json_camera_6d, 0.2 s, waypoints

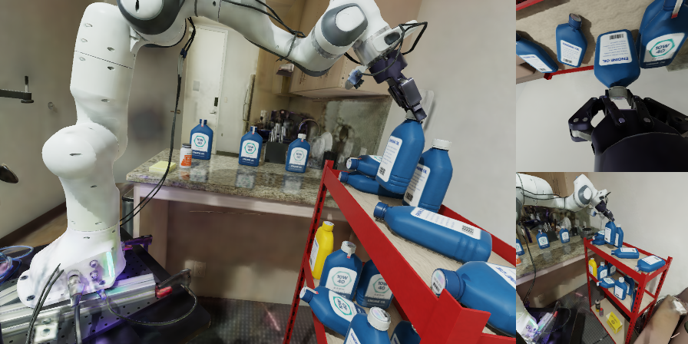R 393 -141 628, 54 84 5, 27 -23 94, 41. Camera 342, 15 -95 -27
{"arm": {"position": [0.393, -0.141, 0.628], "rotation": [-0.796, 0.495, 0.348, 0.268, -0.227, 0.936], "gripper": 0.041}}

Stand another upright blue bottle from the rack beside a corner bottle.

{"arm": {"position": [0.397, -0.157, 0.625], "rotation": [-0.786, 0.516, 0.342, 0.261, -0.225, 0.939], "gripper": 0.001}}
